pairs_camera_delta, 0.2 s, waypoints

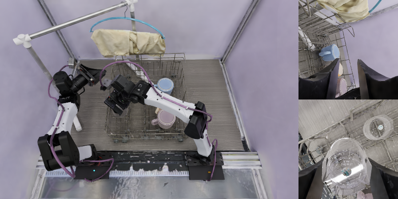R -157 30 843, -60 18 78, 42 -76 50, 72. L -239 -138 831, 61 -68 40, 32 -26 -91, 35. Camera 970, -1 -50 -87

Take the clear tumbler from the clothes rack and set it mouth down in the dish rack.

R: position x=-13 y=+7 z=+0 rotation rx=+1.0 ry=+0.8 rz=-0.9 grip=-17 | L: grip=+1
